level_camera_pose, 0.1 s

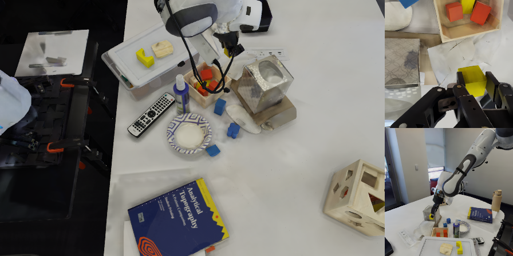R 106 579 561, 19 94 30, -54 -16 83, 32. Camera 783, -1 90 44, 100 1 0
R527645390519594530446484583032

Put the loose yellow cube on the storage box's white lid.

R515632400518595525447488584000
